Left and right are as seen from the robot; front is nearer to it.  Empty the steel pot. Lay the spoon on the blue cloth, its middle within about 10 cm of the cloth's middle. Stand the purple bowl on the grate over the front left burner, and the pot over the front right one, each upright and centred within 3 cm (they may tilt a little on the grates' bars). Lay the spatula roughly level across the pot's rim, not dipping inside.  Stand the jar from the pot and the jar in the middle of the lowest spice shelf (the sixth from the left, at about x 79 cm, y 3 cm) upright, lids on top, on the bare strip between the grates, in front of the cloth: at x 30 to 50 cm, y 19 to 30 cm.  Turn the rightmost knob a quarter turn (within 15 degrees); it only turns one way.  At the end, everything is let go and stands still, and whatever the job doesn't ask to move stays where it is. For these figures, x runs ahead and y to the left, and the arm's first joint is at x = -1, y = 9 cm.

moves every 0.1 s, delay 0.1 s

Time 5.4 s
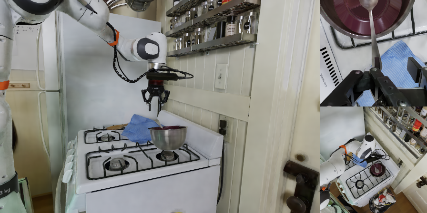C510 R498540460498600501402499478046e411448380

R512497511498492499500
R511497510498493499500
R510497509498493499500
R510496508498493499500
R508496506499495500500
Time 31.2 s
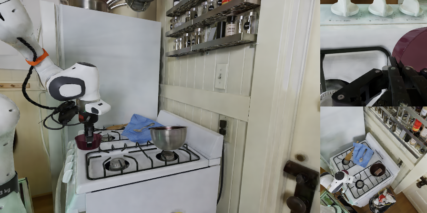C510 R428576431491597521460477589003e378445339

R506507506
R506505506
R506504505502500501518
R506504504502500501518
R506504504502499501515e504497513
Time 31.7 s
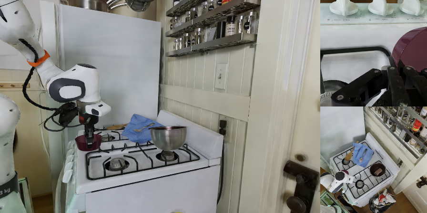C510 R429577431491597521460477589005e379444340

R505503504501499500507e503497512
R505502504
R505499503
R504498503
R503498501
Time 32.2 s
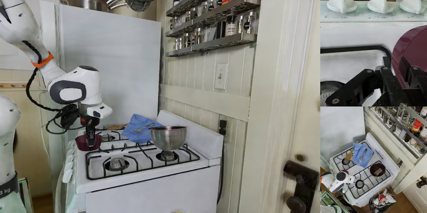C510 R429578432490597523459475588021e381444343

R502498499
R500499498
hold
R498499499
R498499499
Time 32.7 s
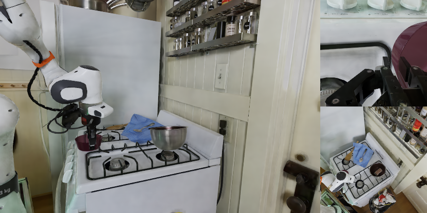C510 R430578432491597522459476588021e381444344

R498499499
R498499499
R498499499
R498499499
R498499499
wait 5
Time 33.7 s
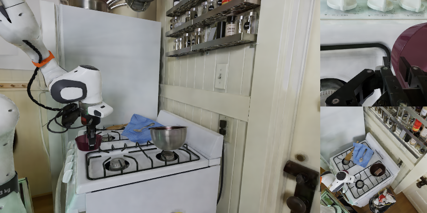C510 R430578432490597522459476588021e380444343

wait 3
R501492497
R502482495
R503463494
R504447495
R511432497500500497507
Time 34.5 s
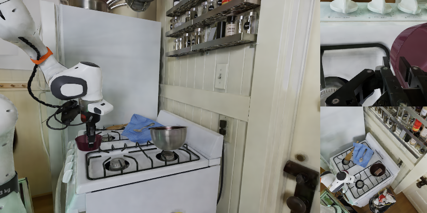C510 R430573431488597522459475588021e376445339

R516424498500501495507
R529439498499501493505
R539456499498500491500
R532478499497500493500
R536491501495500493500
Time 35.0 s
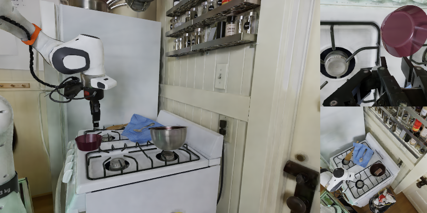C510 R437550431494597525457475587028e365451329

R541497503495499492500
R550498505495498491509
R556498507495498490509
R559498509495497489507
R561498509496496489500
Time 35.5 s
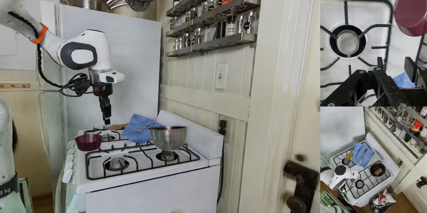C510 R450547430503598521455483588037e367449334

R561498510496496489500
R561499510496496489500
R560499510496496489508
R560499510496496489508
R560498510497496489506
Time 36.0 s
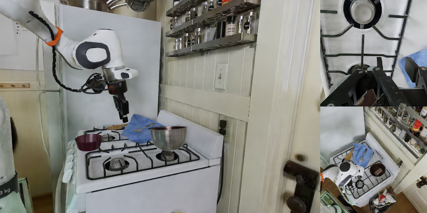C510 R468545431515597518452492587042e373445343

R561498511497496489500
R561498511497496489500
R561499511497496489500
R561499511497495489509
R561499511496495489509
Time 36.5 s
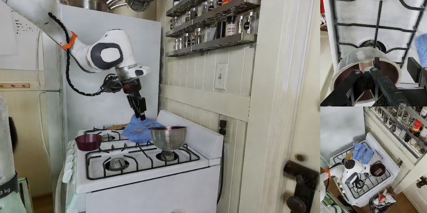C510 R484543432525595516450499586045e380443351

R546501510497496492507
R544501510498496492500
R541500511498496492500
R540500510498496492500
R532501509498497494500
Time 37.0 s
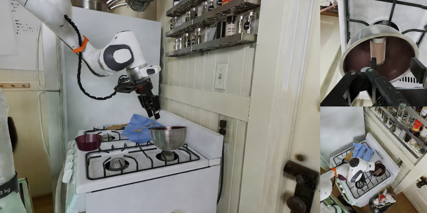C510 R500542433534593514448507585054e388442357

R529501509499497494500
R527501510499497494500
R526501509499497494500
R524501509499497495500
R523502509499498495500
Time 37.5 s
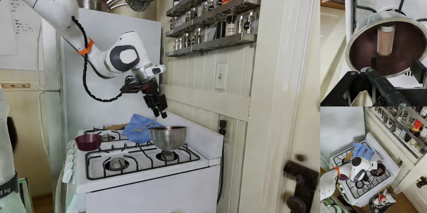C510 R507541433538591513447510584054e392442360

R522502510499498495500
R522502510500498495500
R521502510500498496500
R518502510500498496500
R515503509500498497500
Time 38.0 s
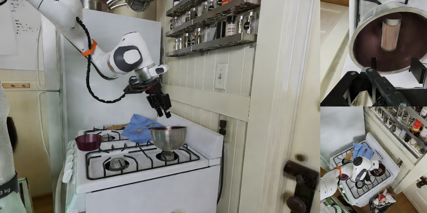C510 R511541433540591513447512584054e394442361

R512503509500498497500
R511503509500498497500
R511502509500498497500
R511502509500498497500
R509503507
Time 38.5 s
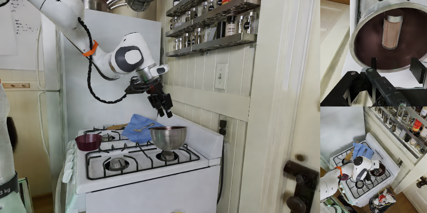C510 R512541434541590513446513583054e395442362

R506503506
R503502504
R500500503
R498499501
R497498501
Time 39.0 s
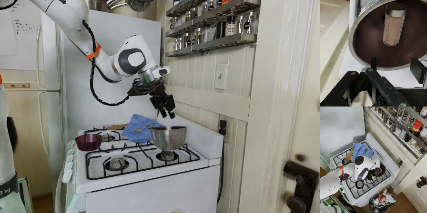C510 R515542435543589513445514582054e398443364

R497498500
R497499499
R498499499
R498499498
R498499498
R498499498
R498499499
R498500499
